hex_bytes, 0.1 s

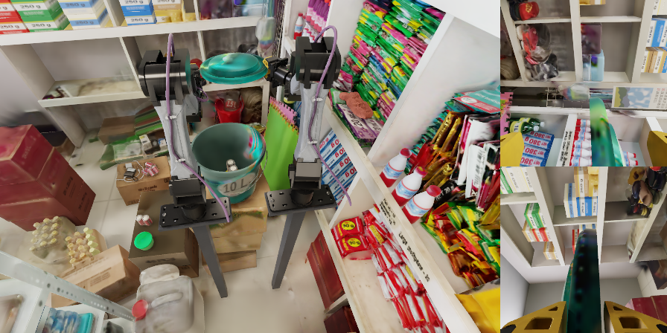R 62 452 920, -62 2 78, -4 100 -5, 21. L -217 474 849, -10 8 99, 0 -100 8, 80. Camera 638, 0 76 65, 100 0 0

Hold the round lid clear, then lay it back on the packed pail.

800800800800800800FFF7FF7FD807800800800236
